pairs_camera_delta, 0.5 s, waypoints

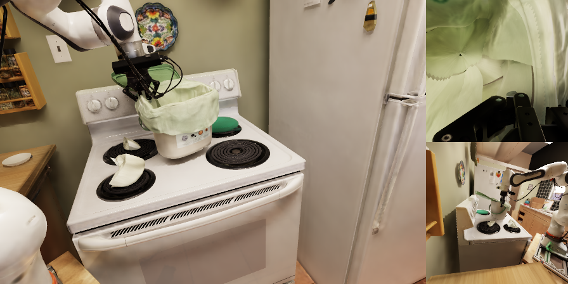R -233 -124 854, 17 89 43, -95 27 -17, 8. Camera 438, -9 -90 -42

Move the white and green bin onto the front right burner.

position x=-2 y=-13 z=+2 rotation rx=+0.3 ry=-1.1 rz=+0.4 grip=-8
